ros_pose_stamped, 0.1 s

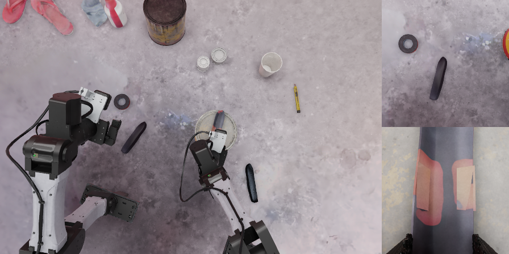R 341 -8 212, 58 6 -81, 9 -100 -1, 37. L 273 317 501, 45 -3 -89, -3 -100 2, 94. Camera 235 35 1291, 12 5 -99, 34 -94 -1
right_pose: {position: {x: 0.3409, y: -0.0083, z: 0.2120}, orientation: {x: -0.951, y: -0.044, z: -0.307, w: 0.017}}
right_gripper: {position: 0.0372}
left_pose: {position: {x: 0.2733, y: 0.3167, z: 0.5007}, orientation: {x: 0.972, y: -0.012, z: 0.233, w: 0.011}}
left_gripper: {position: 0.0940}

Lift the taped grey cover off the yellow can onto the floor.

right_pose: {position: {x: 0.3377, y: -0.0101, z: 0.2172}, orientation: {x: -0.953, y: -0.045, z: -0.300, w: 0.013}}
right_gripper: {position: 0.0319}
